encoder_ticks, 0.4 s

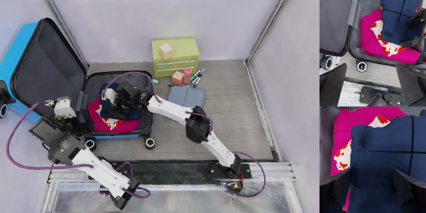R joints 60 138 130 -28 -17 -20, 290 268 151, 13 81 -57, 99 -8 10, 74. L joints 56 39 73 -75 37 28, 147 365 304, 83 16 -53, 19 -98 0, 88. Camera -154 9 951, 50 3 -87, 0 -100 -4
2725,3620,3527,1724,1856,1819,74,2689,2494,2874,1197,2470,2370,88

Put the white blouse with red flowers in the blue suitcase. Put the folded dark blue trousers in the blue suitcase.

2714,3640,3528,1765,1775,1866,34,2690,2495,2874,1197,2471,2370,88
